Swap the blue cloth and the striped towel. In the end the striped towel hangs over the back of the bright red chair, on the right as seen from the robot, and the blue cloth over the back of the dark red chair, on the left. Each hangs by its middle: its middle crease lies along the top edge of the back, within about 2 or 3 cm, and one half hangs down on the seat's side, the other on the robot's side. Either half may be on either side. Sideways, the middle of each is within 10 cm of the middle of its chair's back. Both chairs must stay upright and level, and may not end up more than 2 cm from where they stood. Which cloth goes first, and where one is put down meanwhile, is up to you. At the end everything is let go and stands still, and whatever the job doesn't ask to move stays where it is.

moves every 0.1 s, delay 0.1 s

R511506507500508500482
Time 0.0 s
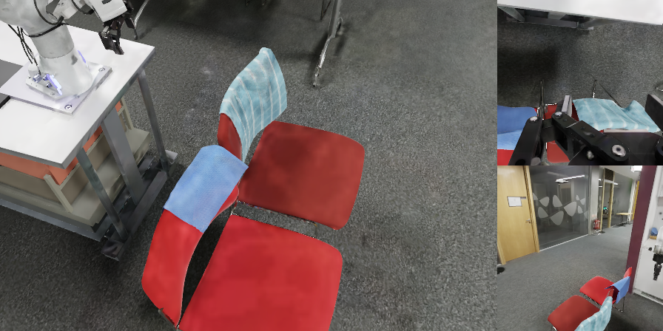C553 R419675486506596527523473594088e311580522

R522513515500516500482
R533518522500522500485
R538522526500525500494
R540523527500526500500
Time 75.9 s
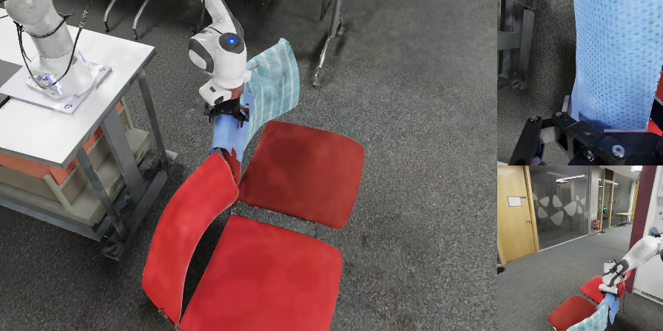C553 R485750475491599505599509490088e419605518

R506507491495500502500
R506507492496500502500
R504506494
R503504496
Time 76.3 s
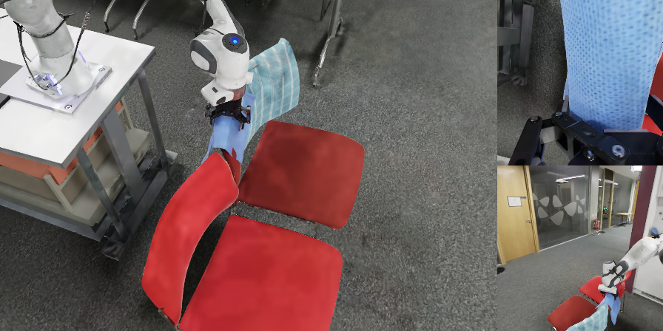C553 R486751473490599502599511490088e420606518

R500500500500500500500
hold
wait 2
R501489500
R503478500
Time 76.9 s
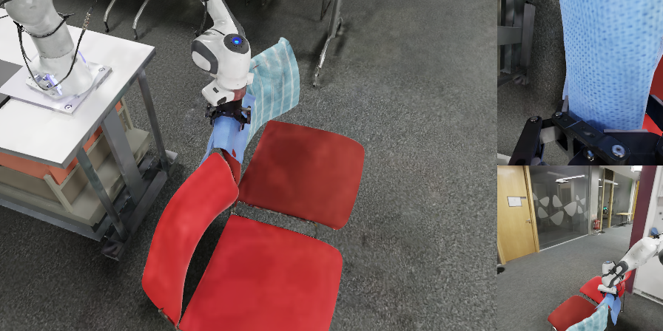C553 R486751473489599502599511490088e420606518

R503467500
R503459503
R500449506
R497442508
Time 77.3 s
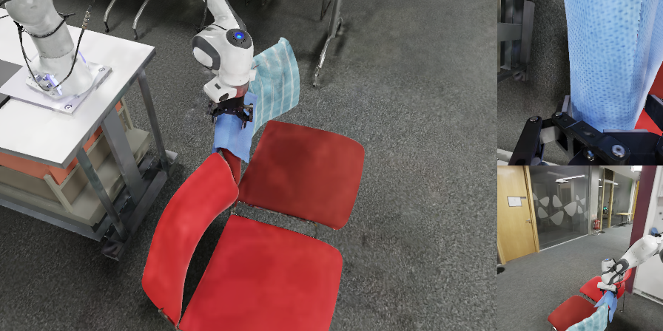C553 R488745471489599500599511490088e418604518

R494436509
R490432510
R487431511
R484432512
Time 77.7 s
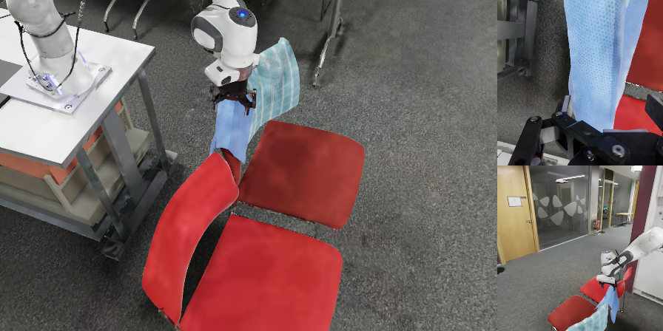C553 R490728470489599499599511490088e412596518

R484451513
R485471514503500500500
R486488513
R488497511
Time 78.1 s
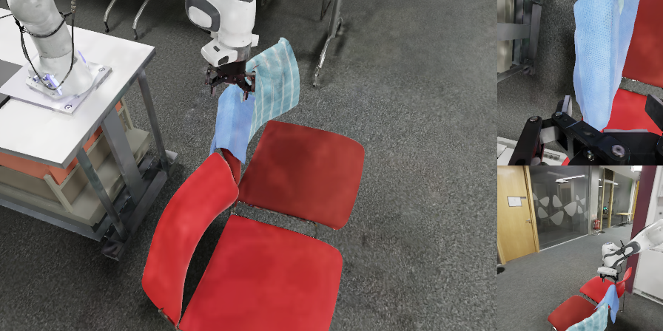C553 R489714470489599500599511489088e405589517

R489500510
R491499510
R493497508
R496496506
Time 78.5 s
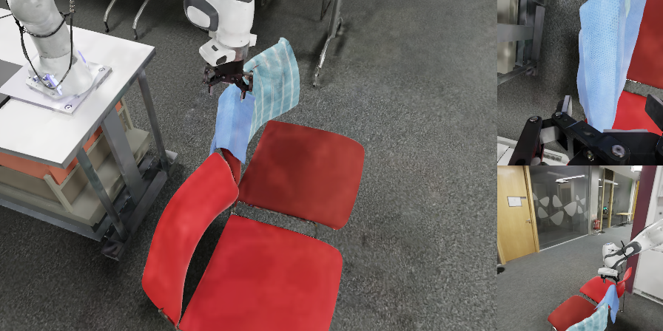C553 R487714472488599501599512490088e404588518

R498495503
R499497500
hold
R501501498
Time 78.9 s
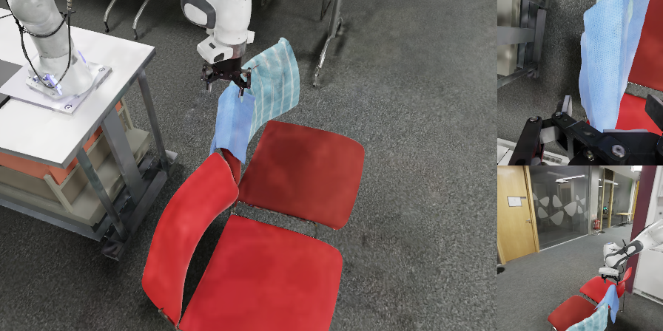C553 R486713473488599502599512490088e402586517

R502502499
R503502499
R503502499
R503502499
R503502499
R502502499
R502502499
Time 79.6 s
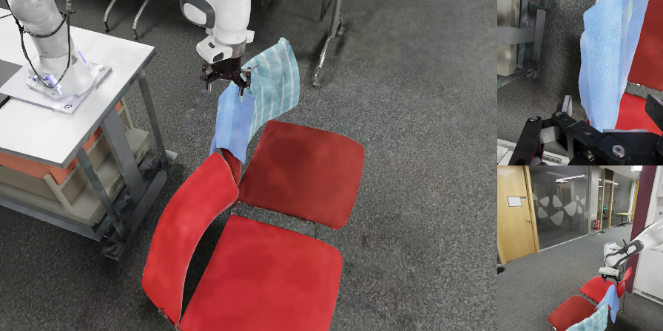C553 R486713473489599502599511490088e402586517

R501502499
R501502499
R501502499
hold
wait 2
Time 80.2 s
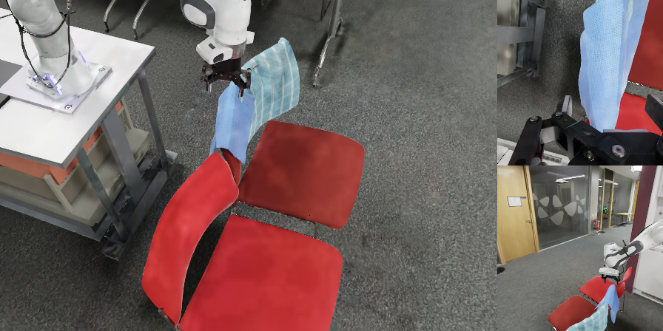C553 R486713473488599502599512490088e402587517

hold
hold
R507500514499503498482
R512501528498507496482
R515502540498509495485
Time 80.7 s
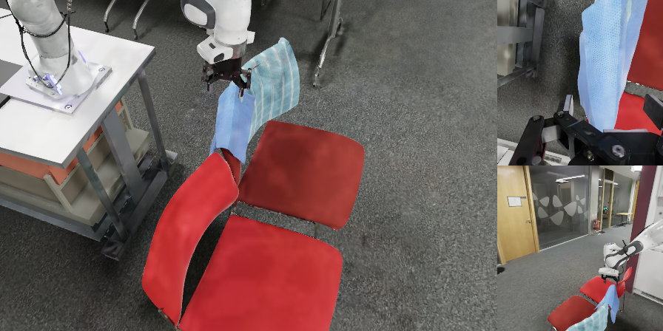C553 R487713474489599501599511489080e402587518

R515504548498510494495
R513505549498511494500
R511505548499512493500
R510504547499512493500
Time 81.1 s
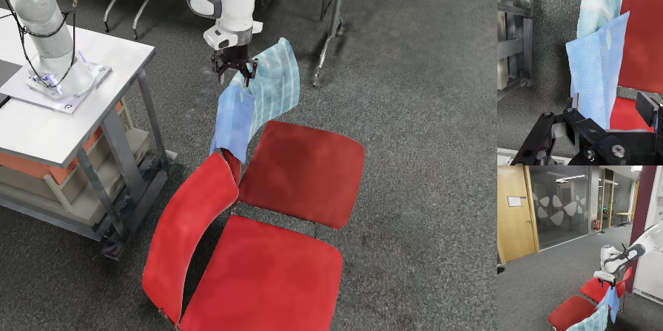C553 R493714487495600498598504480070e401587523

R510504547499513493500
R509503546500513493500
R510504546500513493500
R511504546499513494500
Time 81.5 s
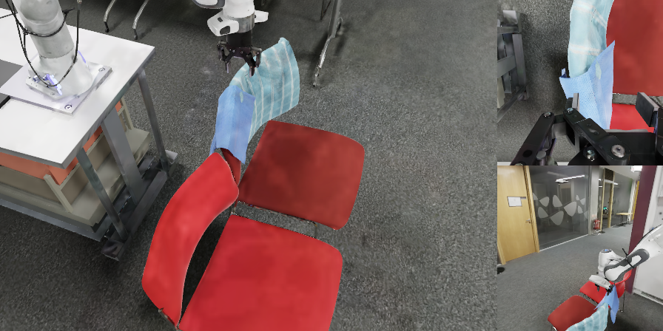C553 R498715501502600495595497470070e400587529

R511505545499513494500
R512506545499512494500
R514506543498512493500
R515505542498512494500
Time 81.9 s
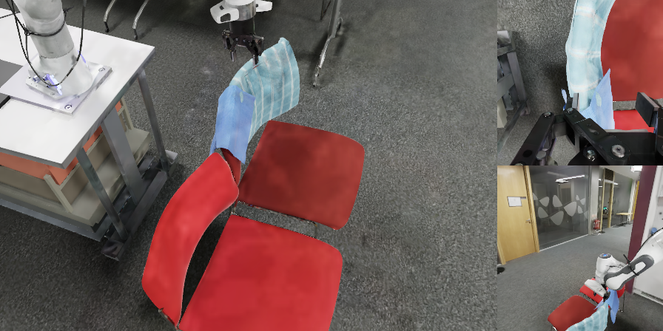C553 R501716516507599492591490460070e399588534

R517505541498513494500
R518504540498513494500
R519504539497513493500
R520504539497512493500
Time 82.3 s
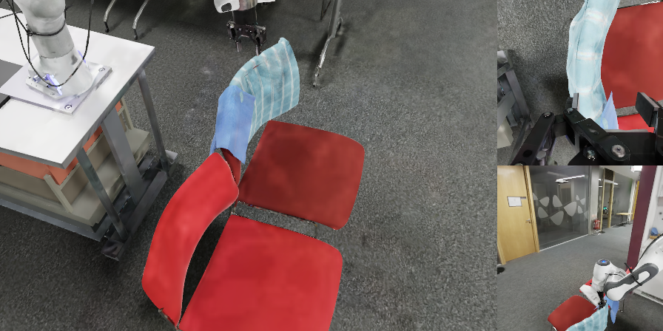C553 R505717530512599490586484451070e398590542

R520504540496512493500
R520503537496512494500
R516502525497509495500
R515502519497508496500
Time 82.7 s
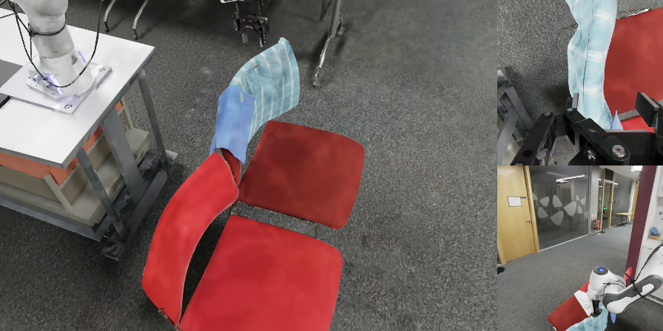C553 R509718544517597486579478443070e398595549

R513501514498507497500
R512500513498507497500
R510499513498506498500
R507499511498506498500
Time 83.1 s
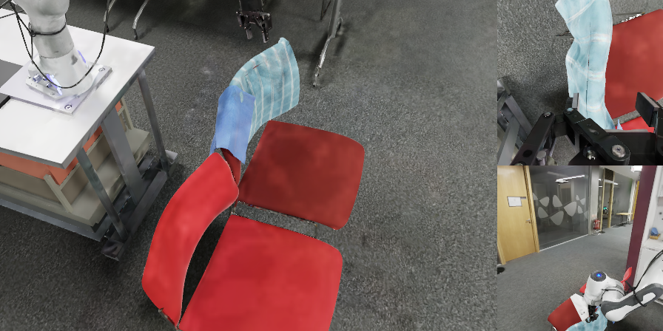C553 R513719550520596483575474439070e398598554

R506499509498505499500
R504499507499505500500
R504499506499504500500
R503499505499504500500
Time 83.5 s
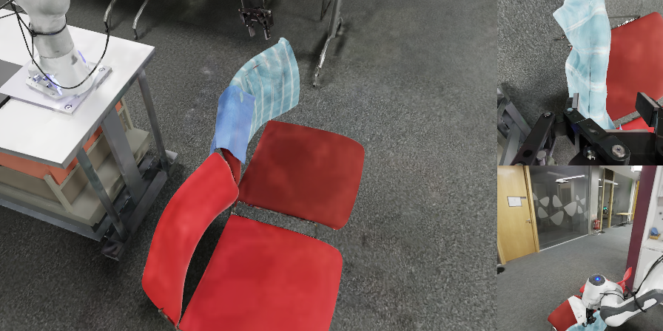C553 R515720554522596482572471437070e398601557

R502499505499504500500
R501498503499503501500
R500498501499503501500
R499498499499503502500
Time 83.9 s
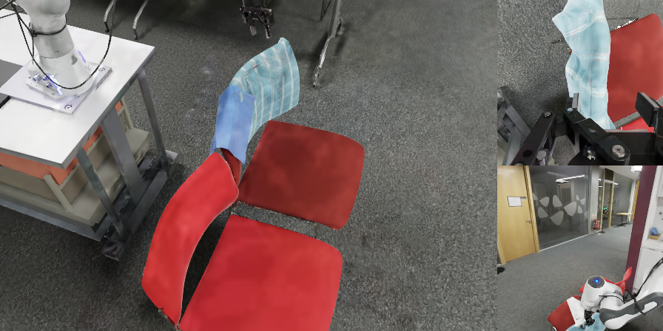C553 R516720556523595481570470436070e398602558

R499498497499502502500
R498498497
R498497497
R498498498
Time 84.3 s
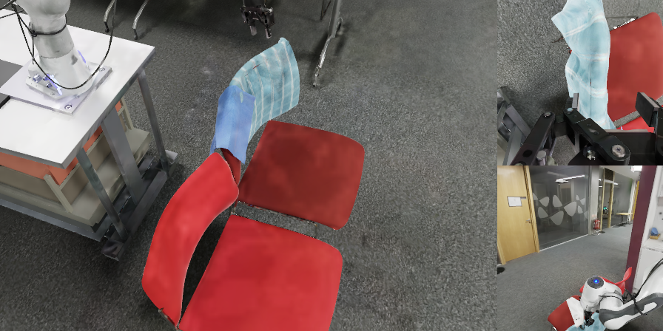C553 R516720556523595480570470435070e398602559

R499498500
hold
hold
hold
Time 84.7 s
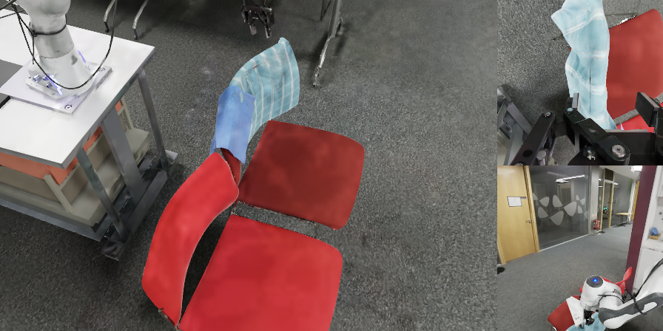C553 R515719556521595479570470435070e398603559

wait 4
R504514496503500505500
R507528491505499511500
R509527491505498511500
R513532489505497510500
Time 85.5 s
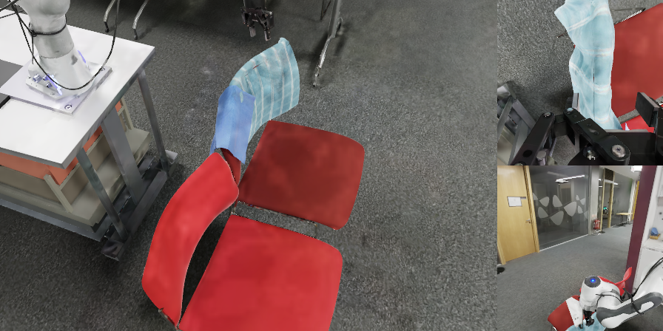C553 R515722554516597480570475433070e400604558

R513532492505496509500
R510527497505496508500
R508525500504496505500
R507522501503497503500
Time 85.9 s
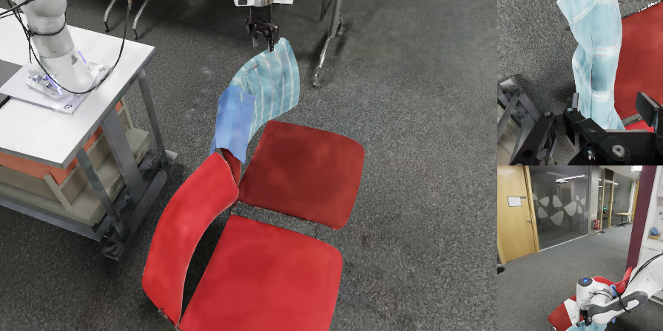C553 R517731551507598483572483433070e408610556

R505520502503497501500
R504514502503497501500
R505512501503497500500
R506510501503497500500
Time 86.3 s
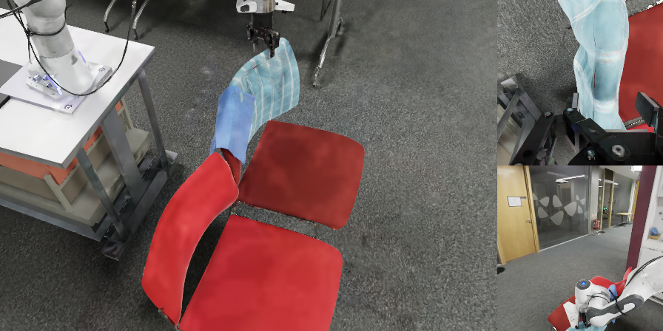C553 R517736550506598483573484433070e410614555

R506510501503497500500
R506511501503497500500
R505512500503497499500
R505512500503497499500
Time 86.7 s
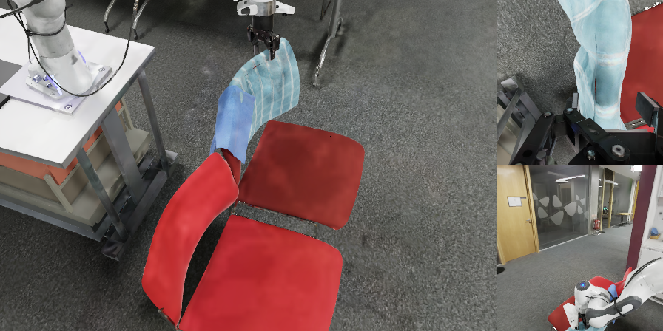C553 R517739550505598483573485433070e411616555

R506509500503497499500
R507506501503497498500
R507503502503497498500
R507502502503497498500
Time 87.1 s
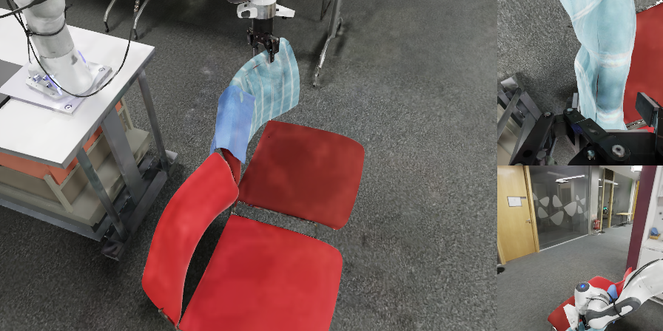C553 R517741550504599483573486433070e412617555

R506502502503497498500
R506502502503497498500
R505502501502498499500
R503501500
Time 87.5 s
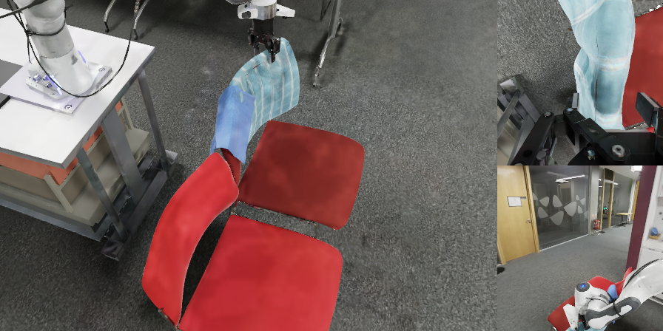C553 R518741550506599485574486434070e413617555

hold
hold
hold
hold
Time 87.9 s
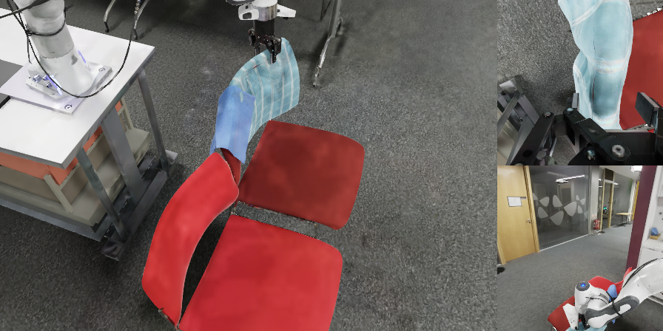C553 R519742550506599486574486435070e413618554

hold
R499499500500500500460
R499499500500500500460
R499499500500500500460
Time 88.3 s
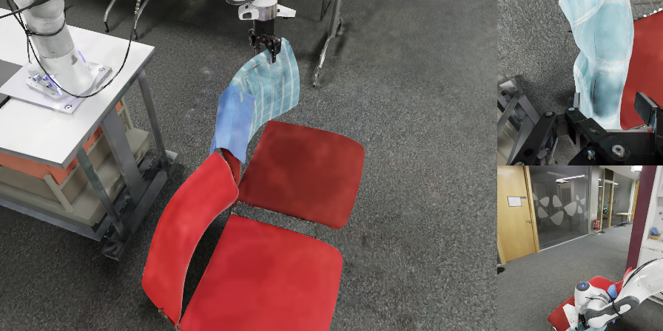C553 R519742550506599486575486435063e413618554

R499499500500500500460
R499499500500500500460
R499499500500500500460
R498500500500500500460
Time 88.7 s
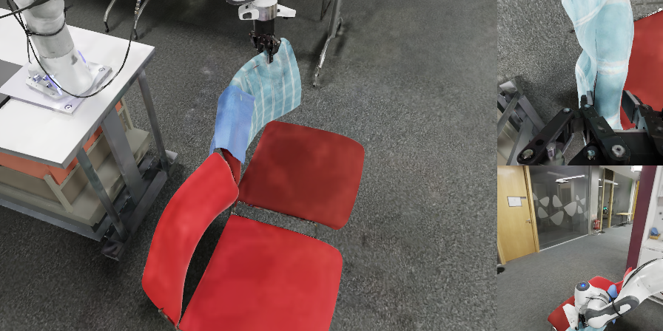C553 R519741550506599486574486435040e413618554

R498500500500500500460
hold
hold
hold
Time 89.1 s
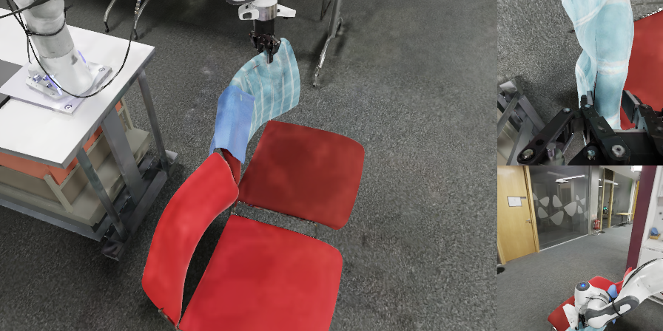C553 R519741550506599486574486435040e413617554

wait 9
R497493501501499498490
R495486503503498495490
R494477504505498492490
R492468505507496489490
R489458506509495487490
R488449506510495486490
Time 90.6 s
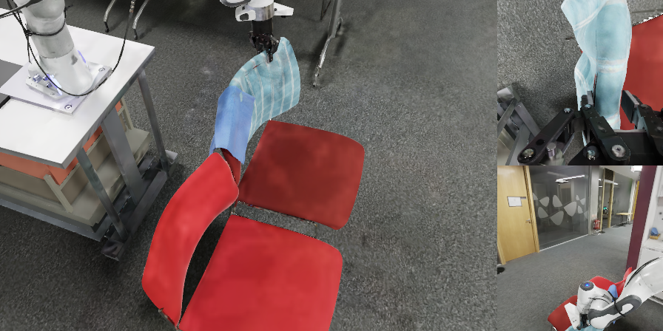C553 R519741550513599489574483435039e411614554

R485441505512495487462
R483434504514495487464
R483430501516495487466
R485431494517496487469
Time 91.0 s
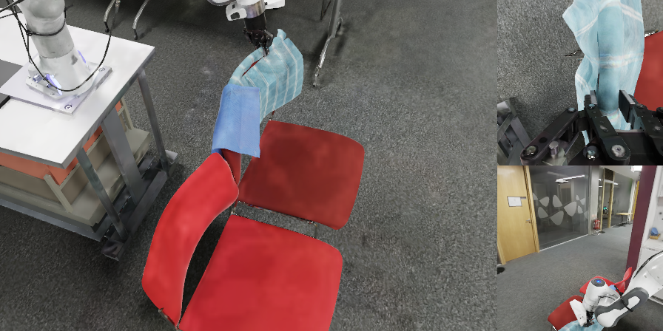C553 R517733553525597500575480437031e407605550

R483439490516496488469
R482445488515495489469
R485460489509496492490
R487474493504496495490
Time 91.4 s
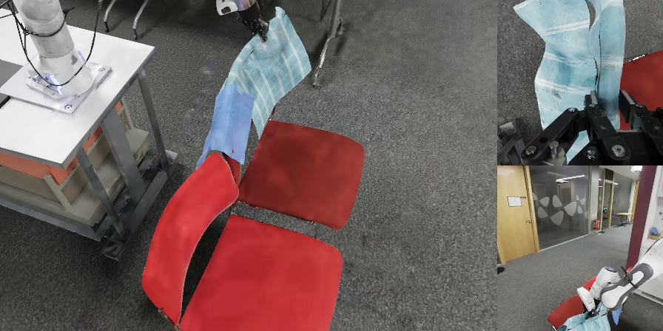C553 R514718552535592517574483435031e402592538

R490485497501497497490
R493493500499498498490
R495495500
R496496499
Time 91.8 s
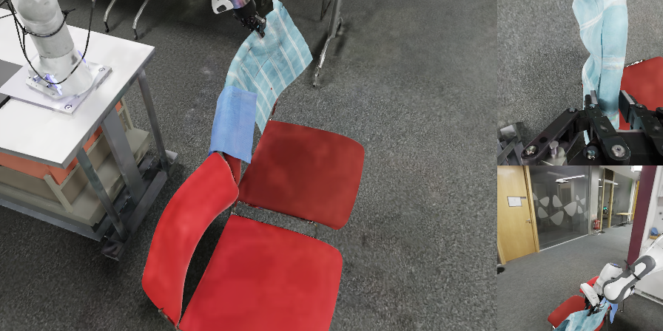C553 R513714551537591520575483436031e399588533

R496496499
R497496499
R498496499
R499498499
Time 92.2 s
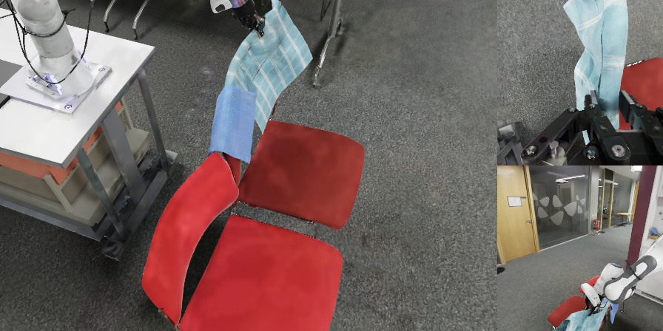C553 R512713551538590520575482437031e399587533

hold
hold
hold
hold
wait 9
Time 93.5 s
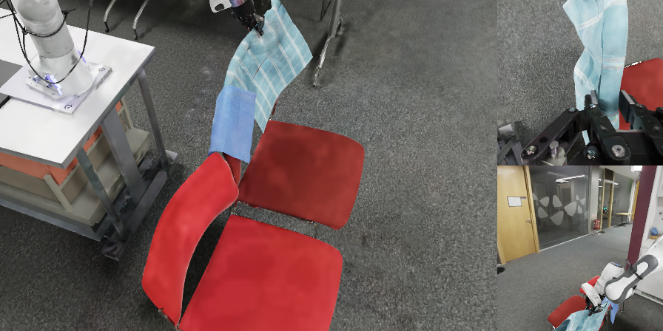C553 R511712551538590520576482437031e398587533

hold
hold
R503501501
R505501504500502500490
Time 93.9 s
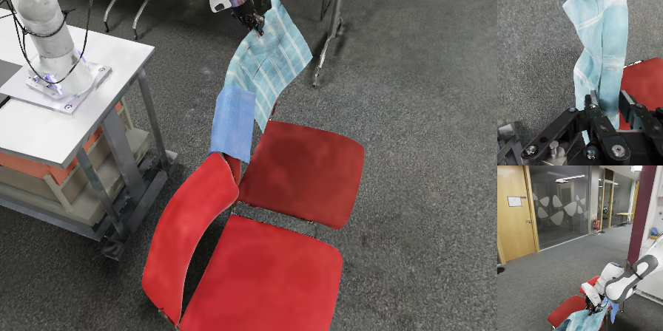C553 R511712551538590520576482437030e398587533

R507501506
R507500507501503500490
R509500509501503500490
R510499512501504500490
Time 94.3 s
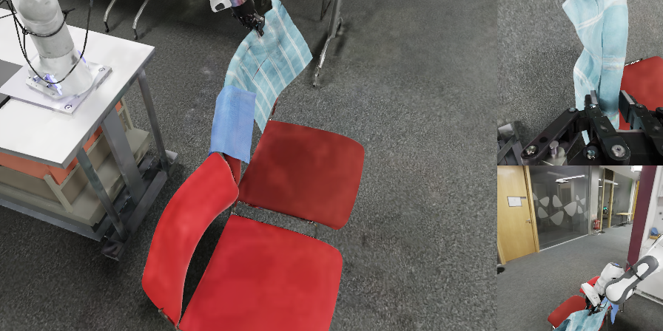C553 R512713551538591519575482436031e398587534

R511499514501504500490
R510500514502503500490
R510500514502503500490
R510500513502504500490
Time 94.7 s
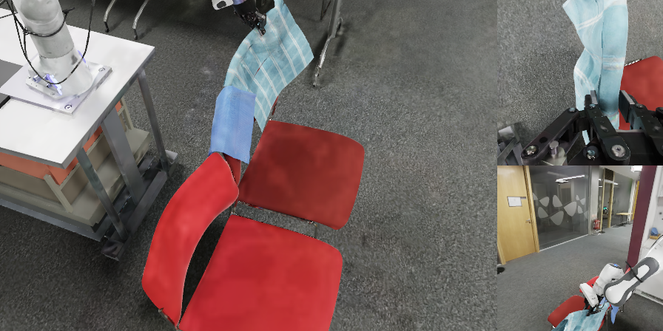C553 R513712552539591517573481435031e398588535

R511500513502504500490
R510500513502504500490
R510500513502503500490
R509500513501503500490
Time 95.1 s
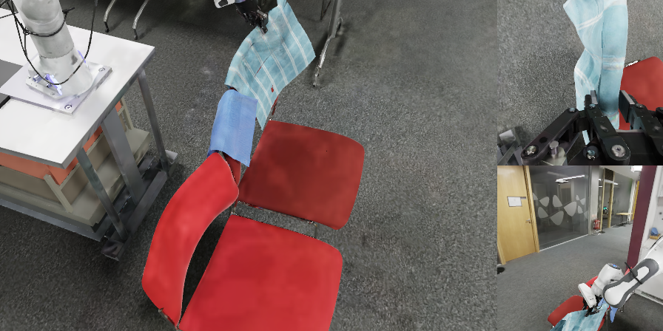C553 R515712554539590517572481433031e399589537

R510499513501503500490
R509499513501503500490
R510498514502503500490
R510498513502503501490
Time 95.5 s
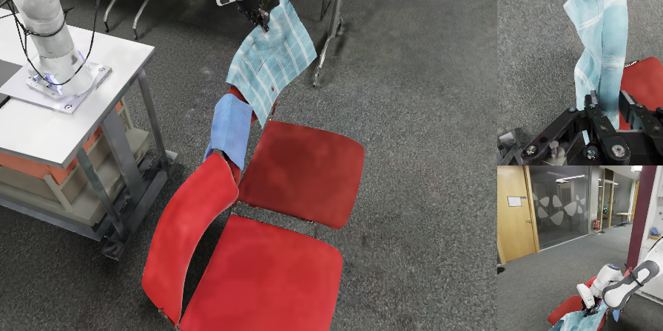C553 R517711556540590515570481432031e399590538

R510498513502503501490
R509498512502503501490
R509498513502502501490
R510497514502502501490
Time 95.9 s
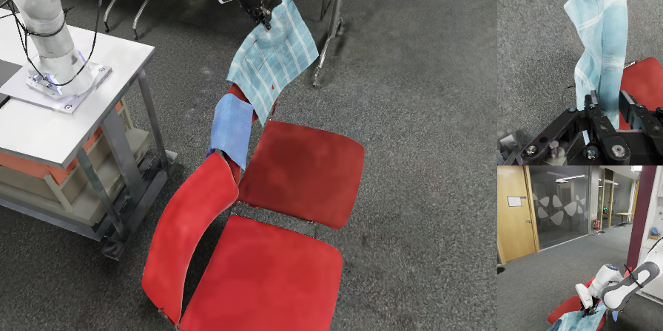C553 R518711557540590515569481430031e399590540

R510497515502503501490
R510497514502502501490
R510497514502502501490
R510498514502502501490
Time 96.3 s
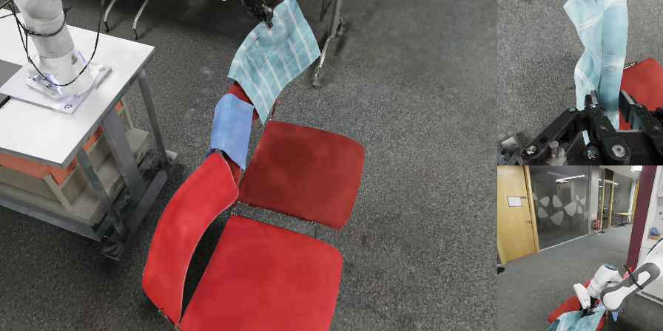C553 R520710559541590514568481429030e399591541

R510497514502503500490
R509498513
R508499512
R506500510
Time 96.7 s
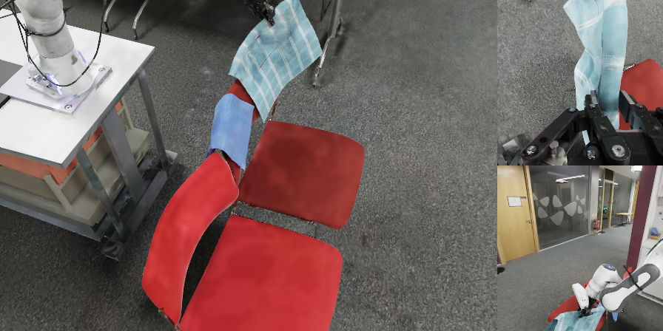C553 R522709561541590514567481428030e399592542

R505500508
R504500507
R504500507
R503500507
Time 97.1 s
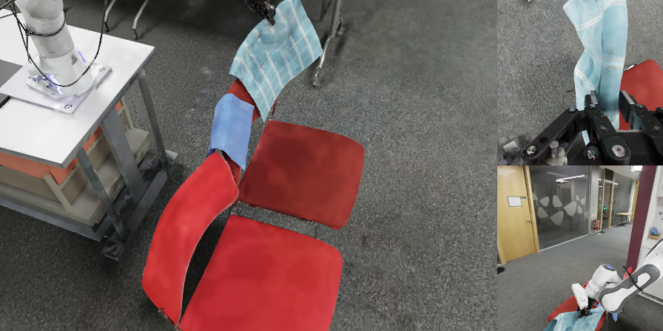C553 R522709561541590514566481427030e400592543

R502501506
R501501504
R499501502
R498501500
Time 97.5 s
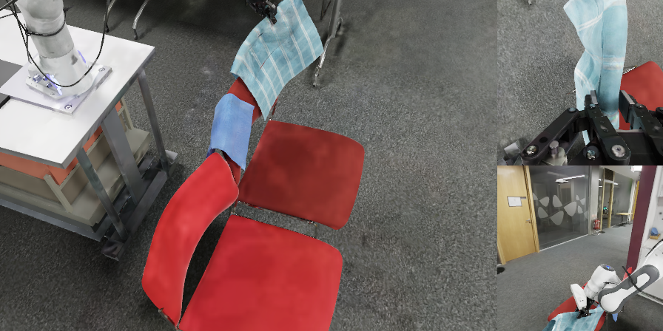C553 R523709563541590514566481427030e400593543

R498501500
R498501499
R498501499
R498501499
R498501499
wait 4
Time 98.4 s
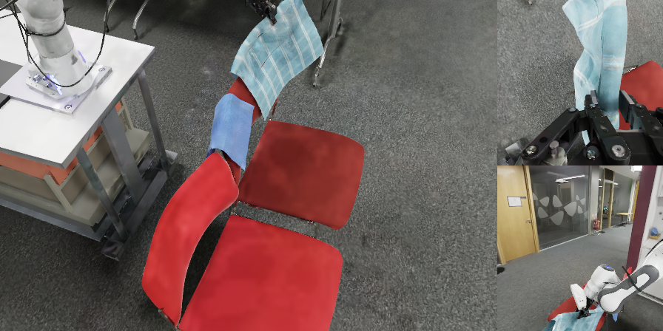C553 R523709563541590514566482427030e400593543

hold
hold
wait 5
R497480503
R495461505
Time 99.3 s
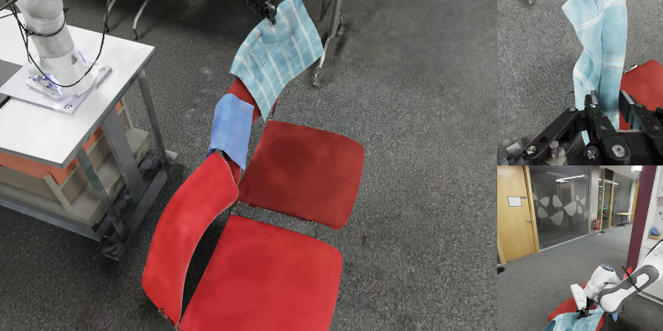C553 R523709563541590514565482427030e400592543

R492444507
R487434509
R485428507
R483428504
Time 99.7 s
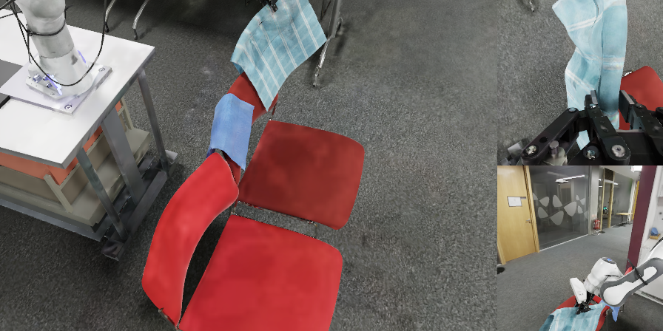C553 R523695565542589516566482427030e394588541

R483426500
R484424497
R486421496
R488419496
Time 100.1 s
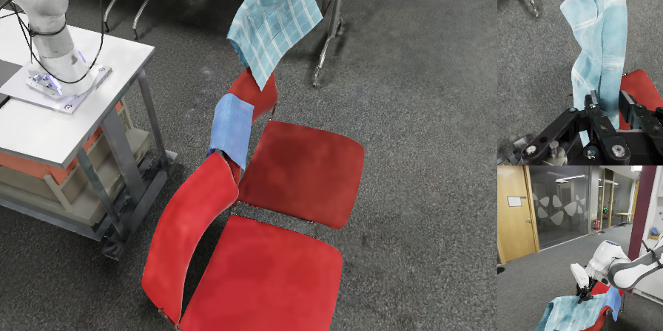C553 R520673567542589516567482428030e385580535

R491418496
R493417497
R490423487498502501490
R488428478497501501490
